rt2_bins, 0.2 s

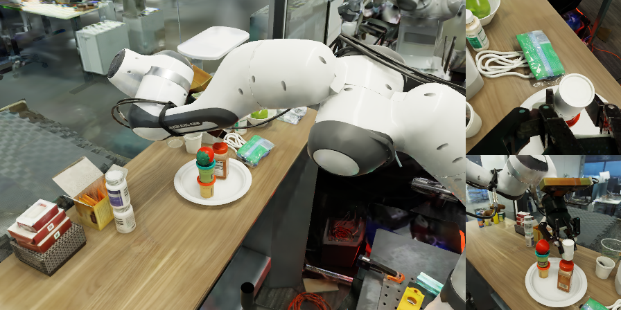R 662 -144 159, -34 -62 -70, -88 48 0, 33. Camera 201 630 702, 39 -72 -57, -88 -47 0

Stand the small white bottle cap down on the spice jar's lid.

0 128 128 128 128 128 128 255
